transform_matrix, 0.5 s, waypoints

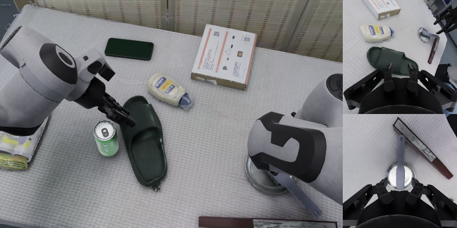R 461 -260 98, 0 0 -100, -77 64 0, 72. L 470 154 111, 5 -61 -79, -64 -63 44, 45. Camera 106 -64 867, 47 13 -87, 26 -97 0
right matrix: -0.639 -0.769 -0.002 0.461 -0.769 0.639 -0.002 -0.260 0.003 0.000 -1.000 0.098; gripper: 0.072
left matrix: 0.767 -0.640 0.048 0.470 -0.485 -0.626 -0.611 0.154 0.421 0.445 -0.790 0.111; gripper: 0.045

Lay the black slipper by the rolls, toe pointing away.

right matrix: -0.640 -0.769 -0.002 0.461 -0.769 0.640 -0.001 -0.260 0.002 0.000 -1.000 0.098
left matrix: 0.970 -0.231 0.072 0.463 -0.185 -0.900 -0.394 0.125 0.156 0.369 -0.916 0.114
